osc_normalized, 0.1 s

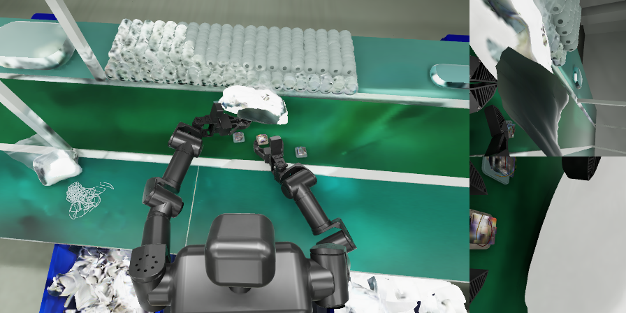R 626 -142 42, 90 19 -40, 20 -98 0, 81. L 656 -65 144, 25 -93 -28, -96 -27 0, 0. Camera -46 7 1196, 45 0 -89, -3 -100 -1

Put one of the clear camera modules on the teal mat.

[0.026, -0.001, -0.022, 0.002, 0.001, -0.038, -0.41, 0.000, 0.000, 0.000, 0.000, 0.000, 0.000, 1.00]
